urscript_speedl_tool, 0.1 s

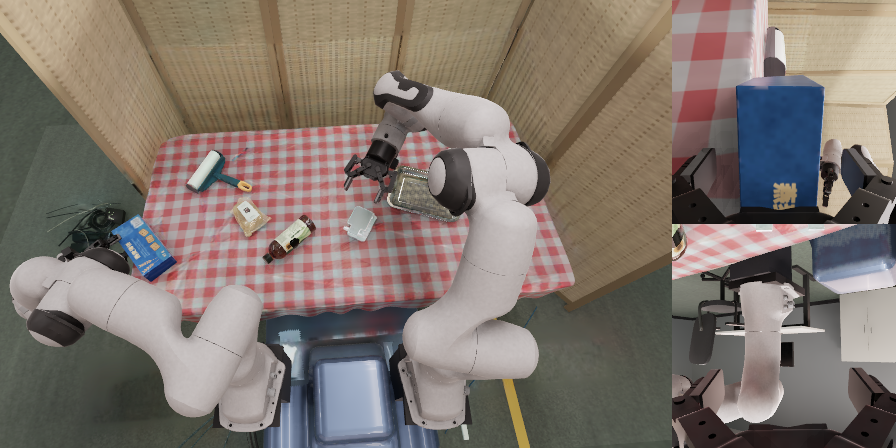R 66 890 567, -45 29 -85, 88 0 -47, 85. L -684 1095 513, 75 -2 66, -2 -100 -1, 85. Camera 1120, 0 88 47, 100 0 0

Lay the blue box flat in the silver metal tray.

speedl(in_tool([0.000, 0.000, 0.000, 0.00, 0.00, 0.00]), a=5) # right
rq_move(0) # right
speedl(in_tool([0.000, 0.000, 0.000, -0.01, 0.03, -0.01]), a=5) # left
rq_move(12) # left
